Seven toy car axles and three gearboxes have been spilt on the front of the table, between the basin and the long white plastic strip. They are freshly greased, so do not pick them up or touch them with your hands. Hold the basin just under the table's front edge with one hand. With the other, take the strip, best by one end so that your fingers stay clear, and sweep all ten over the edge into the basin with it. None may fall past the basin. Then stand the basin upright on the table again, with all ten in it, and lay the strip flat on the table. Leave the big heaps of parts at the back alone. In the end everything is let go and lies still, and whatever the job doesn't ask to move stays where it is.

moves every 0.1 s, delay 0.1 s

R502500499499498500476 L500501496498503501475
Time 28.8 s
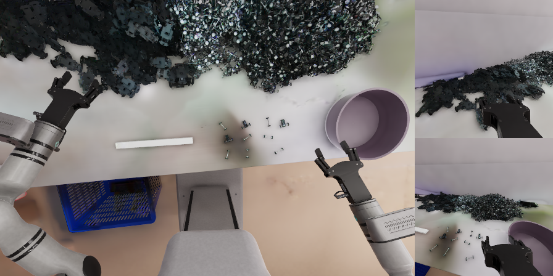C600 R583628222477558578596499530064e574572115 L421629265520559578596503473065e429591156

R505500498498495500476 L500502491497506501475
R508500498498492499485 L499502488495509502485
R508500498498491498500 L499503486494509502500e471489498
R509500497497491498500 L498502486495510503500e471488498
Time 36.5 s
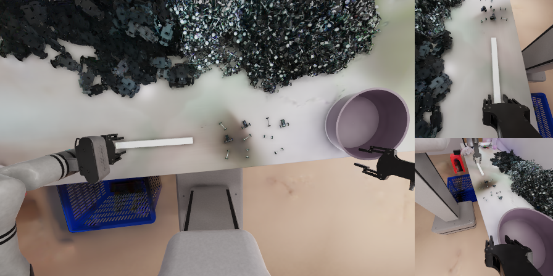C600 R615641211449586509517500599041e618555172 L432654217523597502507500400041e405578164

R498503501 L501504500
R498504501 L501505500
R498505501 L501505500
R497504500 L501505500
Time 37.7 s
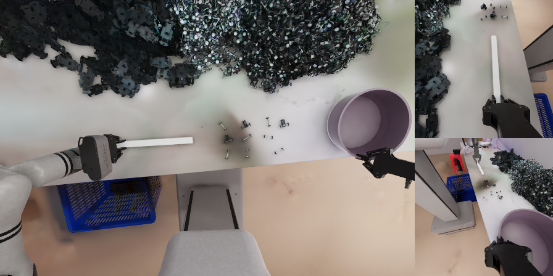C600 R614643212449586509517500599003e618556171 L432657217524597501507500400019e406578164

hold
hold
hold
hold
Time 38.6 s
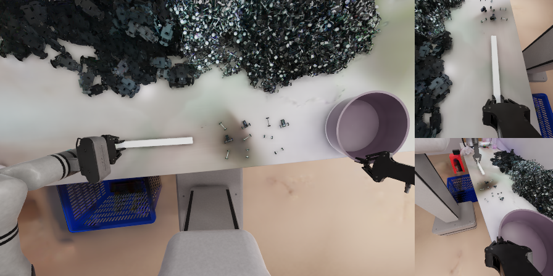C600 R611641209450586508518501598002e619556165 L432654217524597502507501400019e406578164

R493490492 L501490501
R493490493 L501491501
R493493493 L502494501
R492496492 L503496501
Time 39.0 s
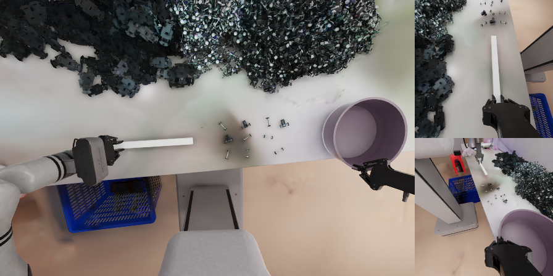C600 R608638205450586508518501598002e619556157 L433651217524597502507500400019e405577164

R491497492 L504497502
R490498491 L505498502
R490498492 L506498501
R490498492 L506498501
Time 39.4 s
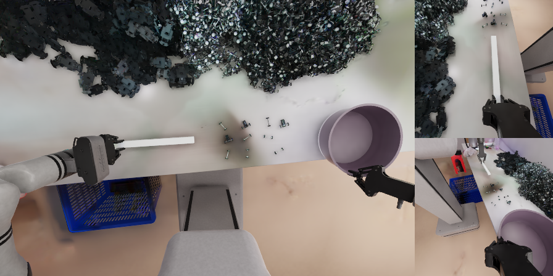C600 R605638200450586508517501598002e618556150 L434649218524597502508501400019e405577165

R489497492 L506497501499499500490
R493497495 L504498501
R493498495 L506499502
R491498494 L509500503
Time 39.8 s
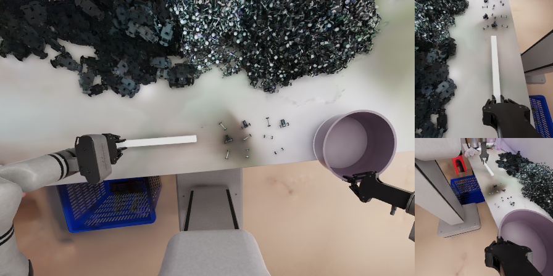C600 R601638196450586508517501598002e617556145 L436649219524597502508500400019e406577167

R489498491 L511500503
R490498491 L510500503
R490498491 L510500503
R490498491 L510500503500499500490
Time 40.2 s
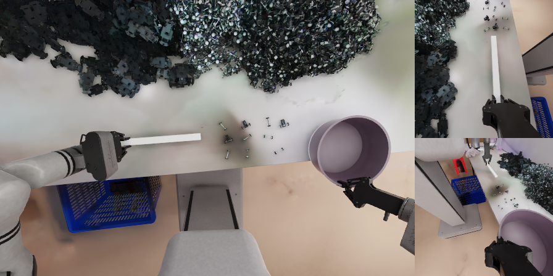C600 R598638192450586508517501598002e615556140 L439649221524597502509500400019e407578169

R491498492 L510500503
R493498494 L508500502
R493498494 L509499503
R491498492 L511500504
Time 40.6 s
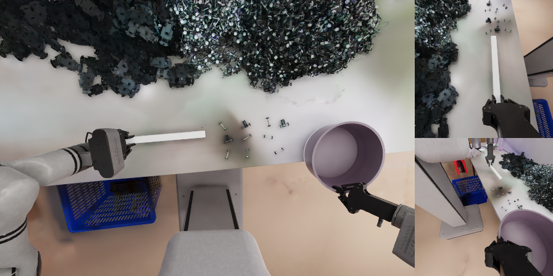C600 R594638188450586508517501598002e613555135 L443649222524597502510500400019e409579171

R490498491 L512500504
R490499491 L512500504500499500490
R490499491 L511500504
R490498491 L512500503
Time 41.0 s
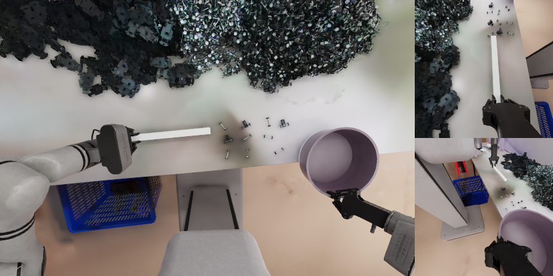C600 R590638184450586508517500598002e611555130 L447649224523597503510501401019e411580173

R490498491 L512500503
R493498494 L509500502499499500490
R493499493 L509500503
R491499492 L510500503
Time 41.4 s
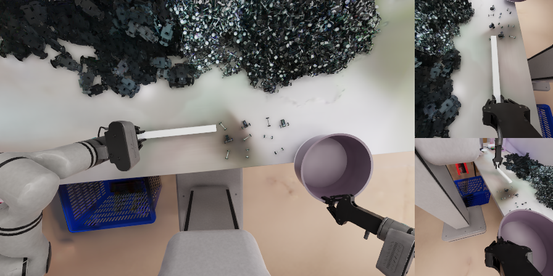C600 R587638180450586509518500598002e608554126 L451649226523597503511500401019e413581176

R490498491 L512500504
R490498491 L511500504
R490499490 L511500504500499500490
R490499490 L511500503
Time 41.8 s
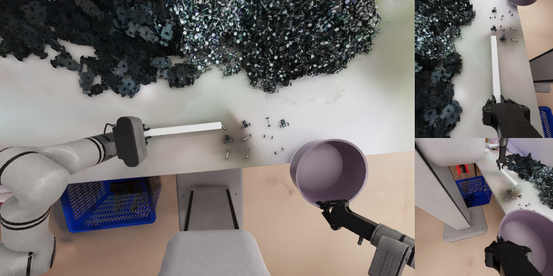C600 R583637175450586509518500598002e605553121 L455648228523597503512500401019e416581179

R489499490 L512500503
R492499493 L509500503
R492499493 L509500503
R491498492 L510501504499499501490
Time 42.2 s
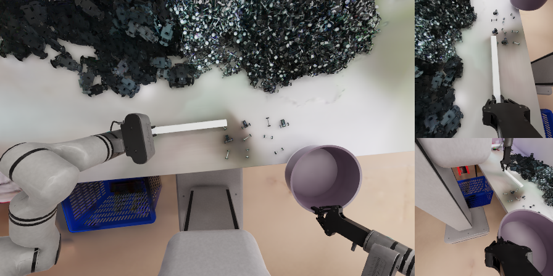C600 R580638171450586509518500598002e602553117 L459648230523597503512501401019e418581181

R489498490 L512500504
R489499490 L512500504
R489499490 L511500503500499500490
R490499490 L512500504
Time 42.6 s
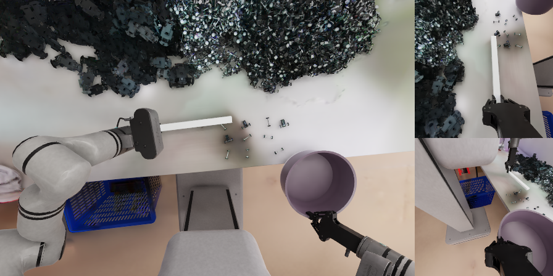C600 R576637167450586509518500598002e598551113 L463648231522597503513500401019e421581184

R490499491 L512500504
R492499493 L510500503
R492498493 L509500503
R490499492 L510500504500499500490
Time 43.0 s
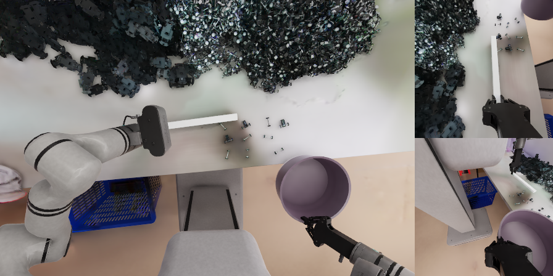C600 R573637163450586509518500598002e594550110 L467648233523597503514500401019e424581186

R489499490 L512500504
R489499490 L512500504e502495510
R489499490 L512500504e501494511
R489498490 L509499506500499500490
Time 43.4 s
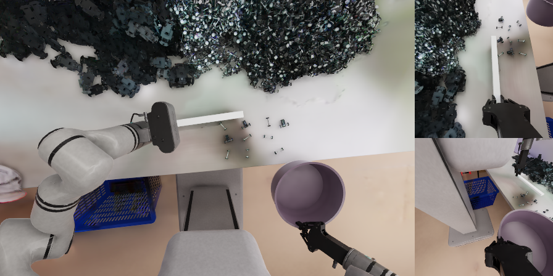C600 R569638159450586509518500598002e590548107 L472649235523597504515500401019e426581189

R490498491 L509499505
R492499493 L509500503
R493499494 L508500503
R493499494 L507500503
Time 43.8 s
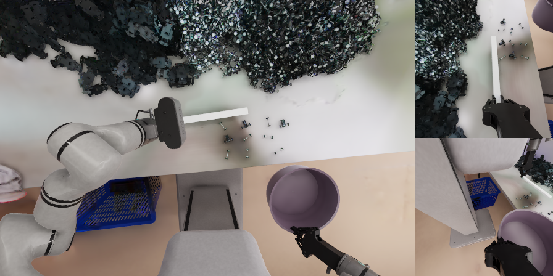C600 R566637155450586509518500598002e585547104 L475648237523597504515500401019e427580192

R492499494 L507500502e500495507
R493499494 L506500502e498494507
R494499495 L504499503500499500490
R494499496 L504500503
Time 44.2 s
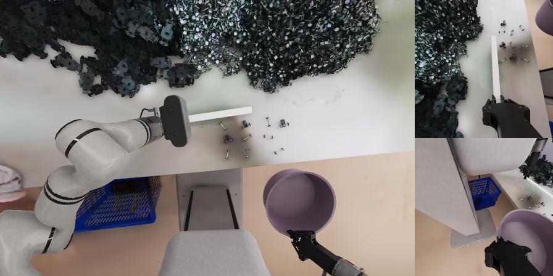C600 R563638152450586509518500598002e582545102 L478648238523597504516500401019e428578194

R494498496 L504500501
R495498496 L504500501
R496499497 L504500501
R496499498 L504500501e499495506
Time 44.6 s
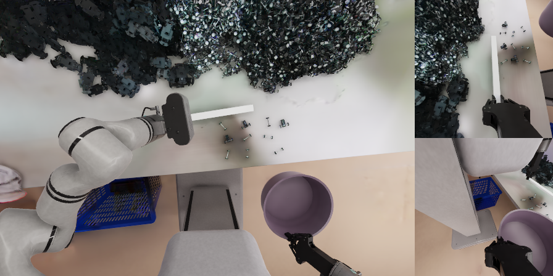C600 R562637150450586509518500598002e580544101 L479648238523597504516500401019e429578194

R496499498 L503500501e498494506
R496499498 L501500502
R496499499 L501500502
R496499499 L502500501
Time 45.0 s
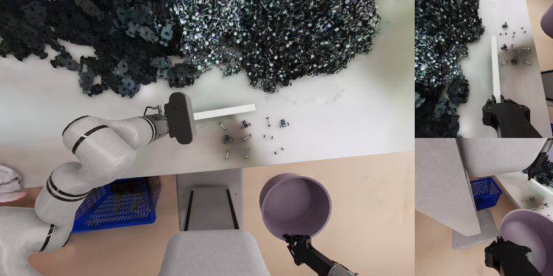C600 R560637148450586509518500598002e578543100 L480648239523597504516500401019e428577196

R496499498 L503500501
R496498497 L504500501
R496498497 L504500501
R496499498 L504500501500499500490
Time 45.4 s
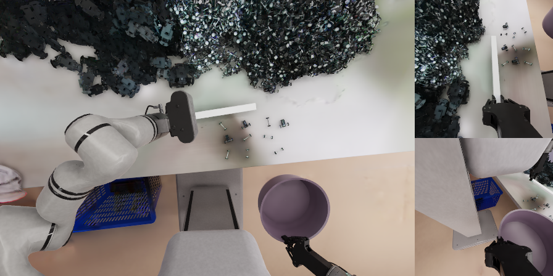C600 R559637147450586509518500598002e576543100 L481648239523597504516500401019e429576197

R496499498 L504500501e499495506
R497499499 L503500500e498494506
R498499500
R499499501
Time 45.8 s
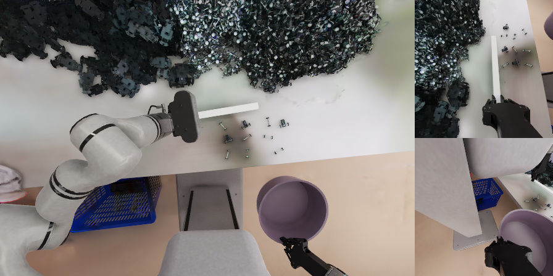C600 R558637146450586509518500598002e575542099 L483648239523597504517500401019e429575198

R499499501
R499499501
hold
hold
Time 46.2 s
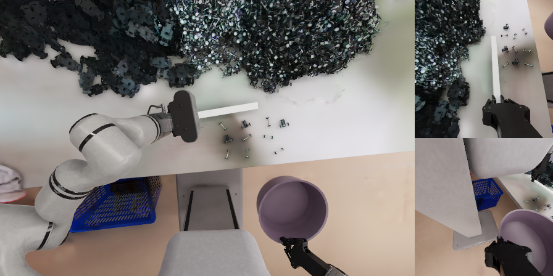C600 R558637146450586509518500598002e575542099 L482648240522597504517500401019e429575198

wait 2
R500505500
R500511500 L500501500
R501515501
R500515502 L500501500
R500515501
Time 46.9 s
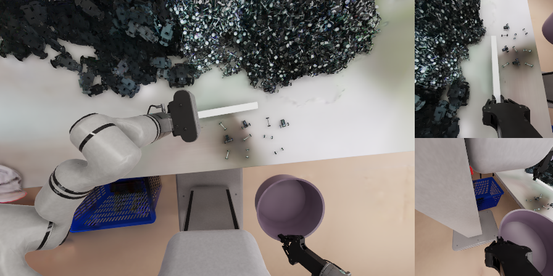C600 R558642146449586508517500599002e575545100 L482648240522597504517500401019e429575198

R500515501 L500501500
R501515501 L500502500
R501514502
R500515501 Le498497503
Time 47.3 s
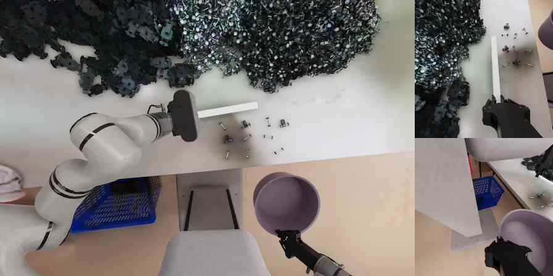C600 R558647146449586509517500599002e575549101 L482649240522597504517500401019e429575198

R500515501 L500501500e498496503
R500515501 L499501501
R500515502
R500515501 L500502500
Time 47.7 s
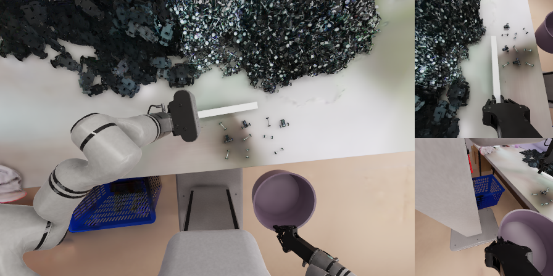C600 R558653146449586509517500599002e575553103 L482649240522597504517500401019e428575198

R500515501 L500502499
R500515501 L501502499
R500511502 L501501499
R500511502 L501502499
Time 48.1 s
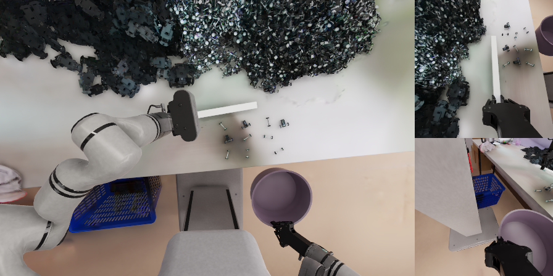C600 R558659146449586509517500599002e575557105 L482650240522597504517500402019e428575198

R500514501 L501502499
R500515500 L501502499
R499515501 L501502500
R499515501 L500502500
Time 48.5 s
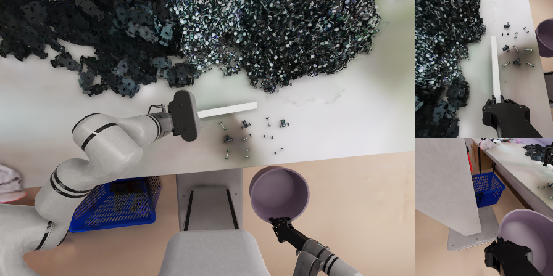C600 R558664146450586509517500599002e576560106 L482650240522597504517500401019e428575198

R499515502 L500502499
R500515501 L501502499
R499509501 L501502499e498496504
R498509501 L501502499e498496504
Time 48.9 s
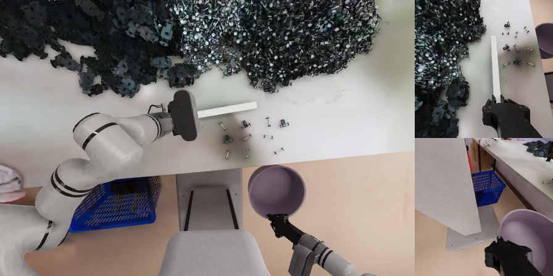C600 R558670146450586509517500599002e576564109 L482651240522597504517500401019e428575198

R498513501 L499502501
R498515502 L499503501
R497514503 L500503500
R492508505 L500503499
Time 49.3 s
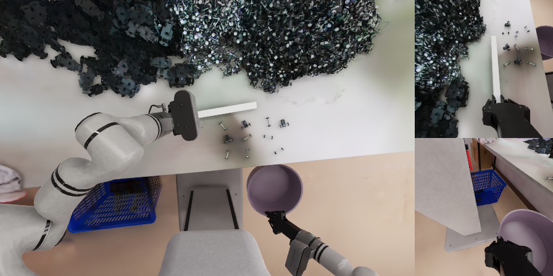C600 R558675146450586509517500599002e576566110 L482651240522597504517500401019e428574198

R488503507 L501503499
R487501508 L500503499
R487501506 L501503499
R491501504 L501503499
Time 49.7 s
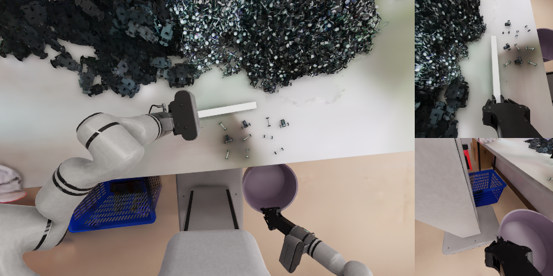C600 R553676149449586509517500599002e574568111 L482652240522597504517500401019e428575198

R491500504 L501502499
R489500505
R486500507 L500502499
R487500507 L500503499
